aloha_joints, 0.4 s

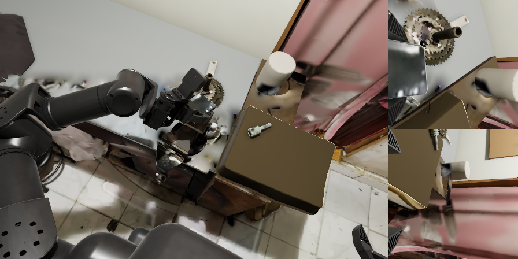R joints 8 -13 -56 -138 -3 56 78, 368 -438 212, 88 39 -28, 40 -92 -1, 94. L joints -63 53 -57 -116 109 51 49, 525 120 143, 64 -30 -71, -43 -90 -1, 76. Camera 133 39 826, 40 9 -91, 39 -92 9
[-1.097, 0.932, -0.987, -2.021, 1.897, 0.888, 0.858, 0.80, 0.147, -0.229, -0.984, -2.416, -0.059, 0.970, 1.363, 1.00]

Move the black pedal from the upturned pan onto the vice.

[-1.009, 0.931, -1.008, -2.017, 1.773, 0.831, 0.788, 0.42, 0.147, -0.229, -0.984, -2.416, -0.059, 0.970, 1.363, 1.00]
